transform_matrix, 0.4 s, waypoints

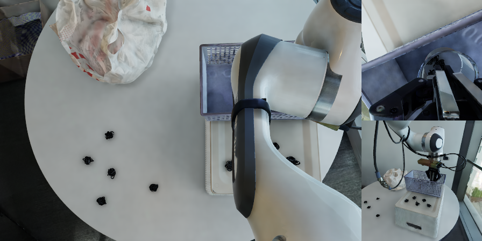R 645 -212 234, -4 -2 -100, 44 90 -3, 10. Camera 447 -10 933, 19 6 -98, -2 -100 -7
matrix: -0.899 0.436 -0.042 0.645 0.437 0.899 -0.018 -0.212 0.030 -0.035 -0.999 0.234; gripper: 0.010

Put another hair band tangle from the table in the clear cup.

matrix: -0.907 0.422 -0.003 0.658 0.422 0.907 0.001 -0.209 0.003 -0.001 -1.000 0.214; gripper: 0.026
